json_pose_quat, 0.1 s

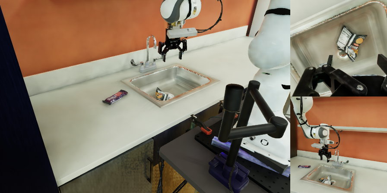R 508 -61 271, -1 -4 -100, 34 94 -4, 83. Camera -226 673 657, 69 -52 -51, -60 -80 1
{"arm": {"position": [0.508, -0.061, 0.271], "rotation": [0.000, -0.172, -0.985, 0.023], "gripper": 0.083}}

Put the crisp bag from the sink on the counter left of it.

{"arm": {"position": [0.519, -0.067, 0.234], "rotation": [-0.002, -0.214, -0.977, 0.015], "gripper": 0.084}}
